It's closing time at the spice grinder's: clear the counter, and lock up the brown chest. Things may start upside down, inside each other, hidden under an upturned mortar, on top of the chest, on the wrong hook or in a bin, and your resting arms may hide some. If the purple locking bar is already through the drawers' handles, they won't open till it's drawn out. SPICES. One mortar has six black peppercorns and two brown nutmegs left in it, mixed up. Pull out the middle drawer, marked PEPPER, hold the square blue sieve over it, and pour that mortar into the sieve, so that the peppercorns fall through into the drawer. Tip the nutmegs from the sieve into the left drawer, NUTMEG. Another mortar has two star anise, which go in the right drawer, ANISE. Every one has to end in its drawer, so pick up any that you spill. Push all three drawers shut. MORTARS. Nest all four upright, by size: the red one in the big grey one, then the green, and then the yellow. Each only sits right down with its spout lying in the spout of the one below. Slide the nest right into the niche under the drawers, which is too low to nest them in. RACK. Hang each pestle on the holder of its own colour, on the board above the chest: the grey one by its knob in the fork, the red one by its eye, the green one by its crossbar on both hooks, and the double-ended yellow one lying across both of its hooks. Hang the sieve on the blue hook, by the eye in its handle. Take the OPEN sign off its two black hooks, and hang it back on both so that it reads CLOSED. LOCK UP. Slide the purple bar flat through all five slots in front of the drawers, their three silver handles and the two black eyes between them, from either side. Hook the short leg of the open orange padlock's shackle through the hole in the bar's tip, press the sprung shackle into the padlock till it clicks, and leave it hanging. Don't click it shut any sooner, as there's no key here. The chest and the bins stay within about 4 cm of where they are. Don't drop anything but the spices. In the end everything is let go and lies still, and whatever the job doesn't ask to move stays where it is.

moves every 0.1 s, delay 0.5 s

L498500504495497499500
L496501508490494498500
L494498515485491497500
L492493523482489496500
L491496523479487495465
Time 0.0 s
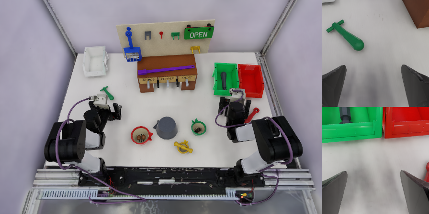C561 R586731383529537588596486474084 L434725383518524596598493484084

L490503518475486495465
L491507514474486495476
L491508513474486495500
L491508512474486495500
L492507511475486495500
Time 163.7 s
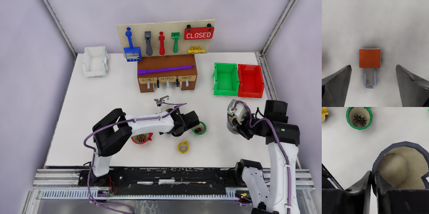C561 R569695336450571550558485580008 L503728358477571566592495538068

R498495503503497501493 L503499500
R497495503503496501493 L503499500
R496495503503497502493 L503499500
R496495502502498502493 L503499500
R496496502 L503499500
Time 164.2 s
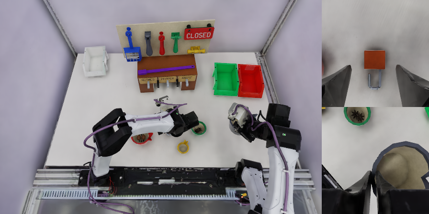C561 R571694334452571553557479579008 L501728358474570566592498539068

R498496502 L503499500
R499497502 L503499501
R500497502 L502499501
R500497502 L503499500
R500497502 L503499500
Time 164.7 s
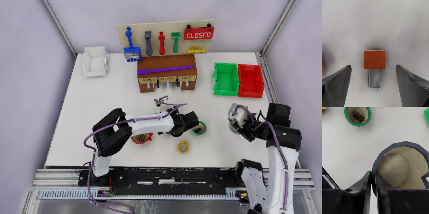C561 R571694334451570552555478581008 L501728358474570566592498539068

R501497502 L503499500
R501497502
R501497502
R501497502
R501497502
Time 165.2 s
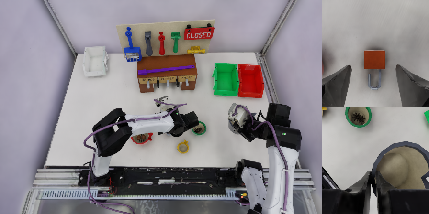C561 R570694334450569552554478581008 L501728358474570566592498539068

R501498501
R500498501
hold
hold
hold
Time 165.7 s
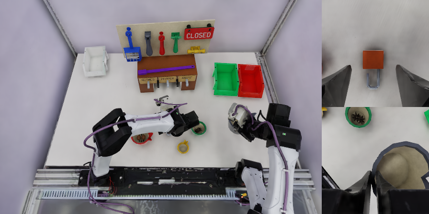C561 R570694334450569552555478581008 L502727358474570566592497539068

hold
hold
L498508503500501500500
L497514506
L496516506
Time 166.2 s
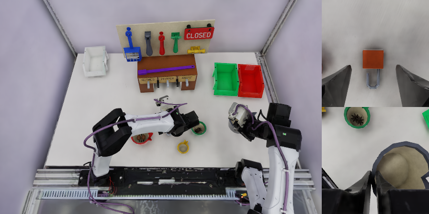C561 R570693335450569553555478580008 L502727358475571566592497539068

L492520505
L490522505498501503500
L490521504498501503500
L491517502498501503500
L491516502499501503500
L491516501499501503500
L490518502499501503500
L489519503498500503500
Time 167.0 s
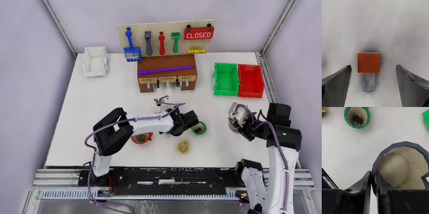C561 R570693335450569553555478580008 L503730360477571567592495538068

L489516502499500503500
L490513501499500503500
L491511499499501503500
L491510498499501503500
L490510498498500503500
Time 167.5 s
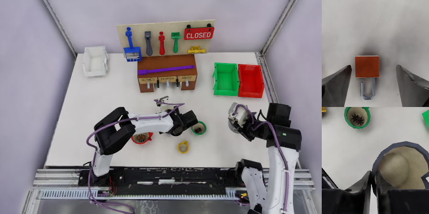C561 R570693335450569553555478580008 L503733361477571567593495537068

L489509498498500503500
L491507499499500503500
L494505499
L498502500
hold
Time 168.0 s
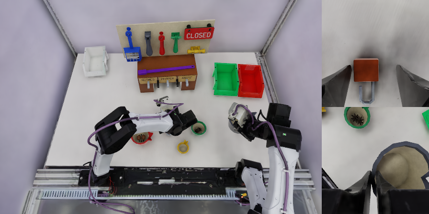C561 R570693335450569553555478580008 L503734362478571567593494537068

hold
hold
hold
L500500500500500500460
L500500500500500500460
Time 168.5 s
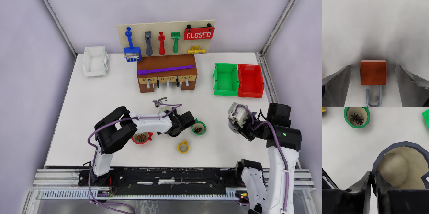C561 R570693335451569553555477580008 L500737362476571566593497537068

L500499500500500500467
L500500500500500500486
L500499500500500500486
L500500500500500500486
L500494500
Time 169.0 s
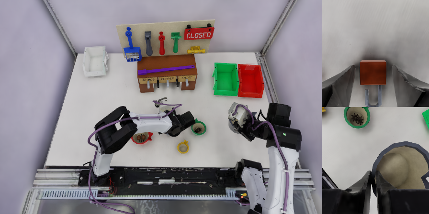C561 R570693335451569553555477580008 L500737362476571566593497537046

L500487500
L500479500
L500470500
L506458503502507500490
L513446507504513498490
L523442511506520497490
L530442514506525497490
L538450517506528497490
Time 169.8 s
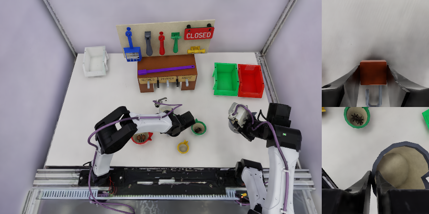C561 R570693335451569553555477580008 L499737361475571565593499537037

L544456518505529497490
L548462520505530497490
L551464521504530495490
L552467522504530495490
L553472522504531495490
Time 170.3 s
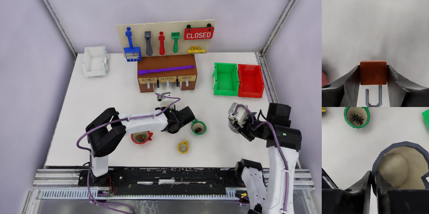C561 R570693335451569553555477580008 L501725363484570569598502521037

L554478521503531495490
L554484520503532496490
L554486519502532495490
L554486518502532494490
L554485517502532493490
